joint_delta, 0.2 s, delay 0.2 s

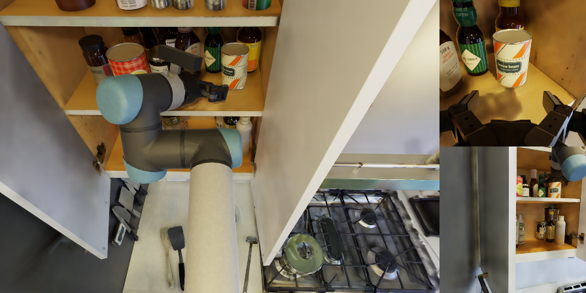R joints -188 -85 80 -144 -120 17, 655 -84 930, 66 -61 -44, -67 -74 0, 85. Camera 143 -26 1305, 62 -10 -78, -16 -99 -1

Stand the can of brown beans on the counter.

R430624372485561461501
